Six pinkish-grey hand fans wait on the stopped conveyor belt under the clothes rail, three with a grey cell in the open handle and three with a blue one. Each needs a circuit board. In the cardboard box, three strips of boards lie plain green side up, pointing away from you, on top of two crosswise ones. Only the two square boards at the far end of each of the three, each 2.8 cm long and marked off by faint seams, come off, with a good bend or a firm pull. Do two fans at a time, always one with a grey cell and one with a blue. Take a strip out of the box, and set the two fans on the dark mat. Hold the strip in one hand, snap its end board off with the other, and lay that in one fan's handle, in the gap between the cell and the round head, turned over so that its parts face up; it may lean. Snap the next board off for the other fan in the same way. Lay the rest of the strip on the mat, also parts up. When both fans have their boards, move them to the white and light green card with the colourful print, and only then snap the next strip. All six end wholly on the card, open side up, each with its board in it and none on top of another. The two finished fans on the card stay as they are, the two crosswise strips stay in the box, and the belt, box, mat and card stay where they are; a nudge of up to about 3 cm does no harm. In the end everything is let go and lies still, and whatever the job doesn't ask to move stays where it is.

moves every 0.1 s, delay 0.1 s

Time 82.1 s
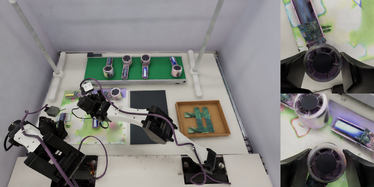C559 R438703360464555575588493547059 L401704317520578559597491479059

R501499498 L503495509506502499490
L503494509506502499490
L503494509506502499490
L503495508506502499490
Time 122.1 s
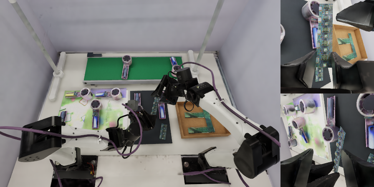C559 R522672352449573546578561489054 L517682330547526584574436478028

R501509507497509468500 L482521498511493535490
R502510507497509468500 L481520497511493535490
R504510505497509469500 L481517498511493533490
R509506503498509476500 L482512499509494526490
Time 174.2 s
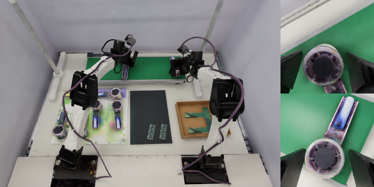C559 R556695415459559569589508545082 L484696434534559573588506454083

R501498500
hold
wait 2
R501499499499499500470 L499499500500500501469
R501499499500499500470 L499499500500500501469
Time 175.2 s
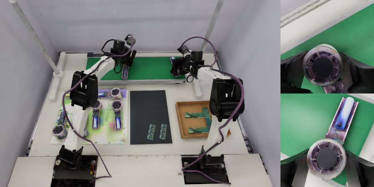C559 R556695415459559570589508545059 L484696434534559573588506454059

R500493499500499500460 L499495499500500500460
R499488498 L499490499
R497474489499500500490 L501479492
R493461481 L503467485500499500490
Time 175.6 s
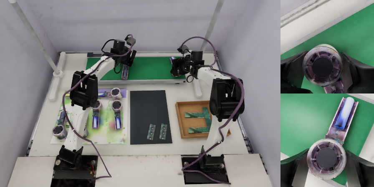C559 R556694415459559569589508546059 L484696434534560573588505454059

R487450463500502501490 L507455470501498500490
R481441452502504501490 L512443455502496499490
R477449447504505501490 L516445447503496499490
R478462451503505501490 L517454447503495498490
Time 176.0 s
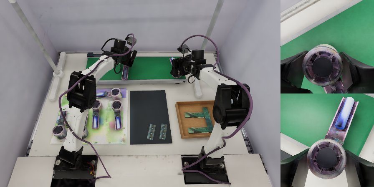C559 R553684404459561568588508546059 L485689427533561572589506454059

R484478456502507501490 L513470451502494498490
R493492471499507501490 L504488466500494499490
R494497471499508500490 L502496468500493499490
R492494470501508501490 L504496467501493499490
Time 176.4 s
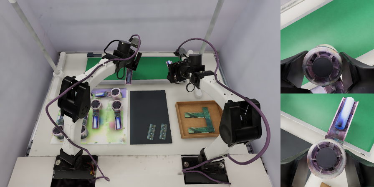C559 R546678390459560568588508546059 L491680412532561573589506455059

R488493462502508501490 L506496458502493499490
R489488470504507502490 L509489465503494498490
R489488474505507502490 L510489467505495497490
R491494474505508502490 L508494469505494497490
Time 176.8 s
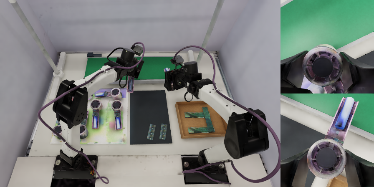C559 R541679378460562568589508545059 L493682400529563572590507457059

R489502467504508501490 L505505463504493497490
R491498476504507502490 L504503471503494498490
R492500482506507502490 L505507474504495497490
R494505486506508503490 L505510477505495497490
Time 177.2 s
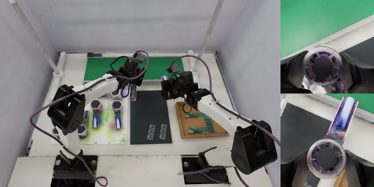C559 R536682366461563567589507544059 L497685389528563573591507459059

R493517479505508502490 L503519472504495497490
R492512484505507503490 L504514477504496497490
R492510488506507504490 L505513480504496497490
R493506493508507505490 L504510485505496496490
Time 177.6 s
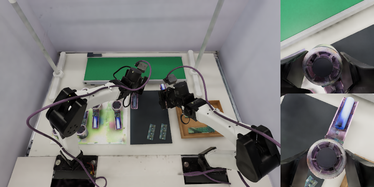C559 R534690357463566566590506543059 L498693381527564572591508460059

R492508492508507504490 L502511485505496496490
R492507492507506504490 L502512484504496497490
R494500499508507504490 L501506489504496497490
R496497504508507505490 L500502493505496497490
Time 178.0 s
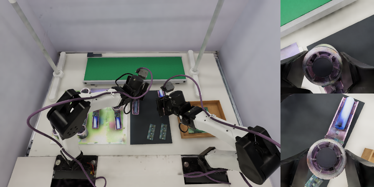C559 R532697351464565566590506543059 L499699376527563573592507460059

R497496506508507505490 L499502496504496497490
R497497505507507505490 L498504495504497498490
R498498505506506504490 L498505494503497498490
R498498504506506504490 L498506494503497498490
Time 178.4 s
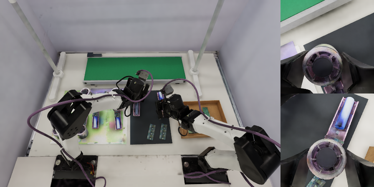C559 R531699349464564568590506542059 L500700375527561575592507461059

R498499505505506504490 L497507494502497499490
R499498505505506503490 L497506495502497499490
R499499507505506503490 L496507496501497499490
R500500508505505503490 L496508497
